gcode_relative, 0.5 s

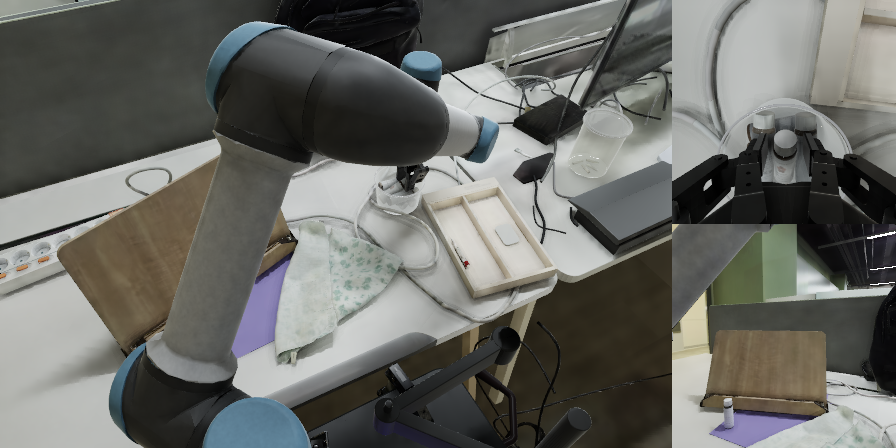R 490 -510 68, -1 1 -100, -100 6 1, 33. Camera -203 -1 875, 59 -28 -75, -43 -90 0

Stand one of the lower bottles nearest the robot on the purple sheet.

G91 G1 X-0.1 Y0.2 Z20.6 A0.1 B0.0 C0.2 S0.3
